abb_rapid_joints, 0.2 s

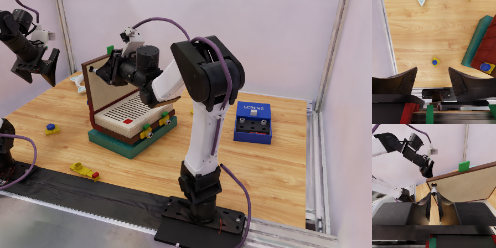R joints 50 80 38 52 -20 19, 225 68 263, 33 93 14, 92 -29 -26, 16. L joints 7 62 60 -52 4 6, 257 327 186, 58 -1 -82, -1 -100 0, 89. Camera -556 -440 623, 81 26 -52, 30 -95 0
T_ROB_R: MoveAbsJ [50.4,80.4,37.9,51.7,-20.2,18.8], vmax, fine, tool0;
T_ROB_R: g_MoveTo 15.9;
T_ROB_L: MoveAbsJ [7.3,62.3,59.8,-51.9,4.4,6.3], vmax, fine, tool0;
T_ROB_L: g_MoveTo 89.1;

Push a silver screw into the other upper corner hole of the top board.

T_ROB_R: MoveAbsJ [51.2,81.3,39.9,49.0,-19.1,17.6], vmax, fine, tool0;
T_ROB_R: g_MoveTo 0.0;
T_ROB_L: g_MoveTo 89.7;
